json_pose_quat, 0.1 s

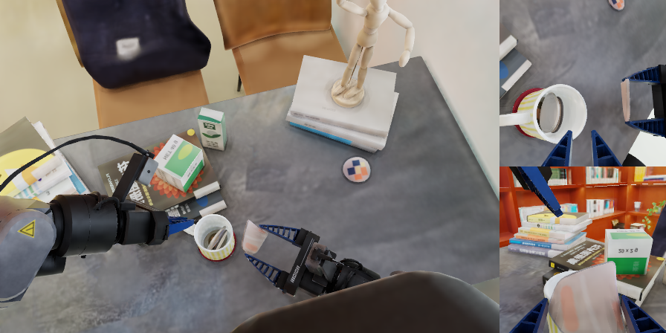R 294 -43 136, 66 75 -5, 75 -66 0, 58. L 352 80 198, 6 -71 -70, -56 -61 57, 15. Camera 141 15 902, 37 -10 -92, -26 -97 0
{"right": {"position": [0.294, -0.043, 0.136], "rotation": [0.284, -0.660, -0.299, -0.627], "gripper": 0.058}, "left": {"position": [0.352, 0.080, 0.198], "rotation": [0.362, 0.885, -0.256, 0.141], "gripper": 0.015}}

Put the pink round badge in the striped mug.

{"right": {"position": [0.319, 0.012, 0.143], "rotation": [0.291, -0.632, -0.281, -0.661], "gripper": 0.044}, "left": {"gripper": 0.016}}
